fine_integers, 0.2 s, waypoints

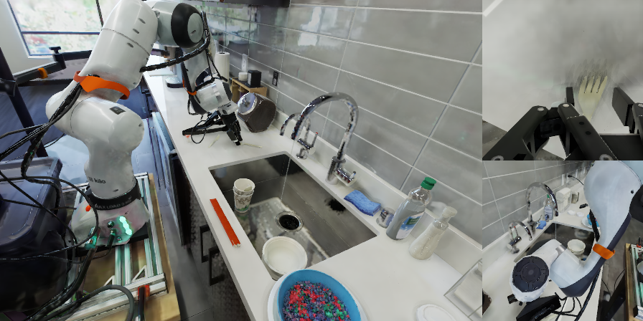R 536 373 184, 35 -24 -90, 58 82 1, 45. Camera 105 -601 774, 35 76 -55, 92 -39 5
53558,37324,18411,8265,25857,-1736,4484

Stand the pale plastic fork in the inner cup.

53369,37225,18426,8256,25882,-1796,4476
